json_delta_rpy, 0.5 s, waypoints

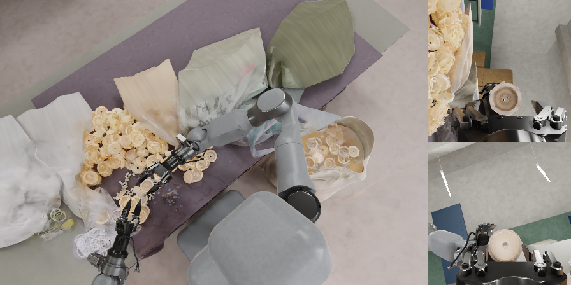R 383 129 237, -12 97 21, 95 18 -26, 54. L 364 169 235, 56 -82 9, 2 13 99, 85. Camera 121 6 1201, 23 -19 -95, -64 -77 0

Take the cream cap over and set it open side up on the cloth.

{"right": {"position": {"x": 0.1, "y": 0.0, "z": 0.2}, "rotation": {"roll": 0.0, "pitch": 0.1, "yaw": 0.0}, "grip": 0.44}, "left": {"position": {"x": 13.5, "y": -23.0, "z": 3.5}, "rotation": {"roll": 0.0, "pitch": 0.0, "yaw": -0.5}, "grip": 0.89}}
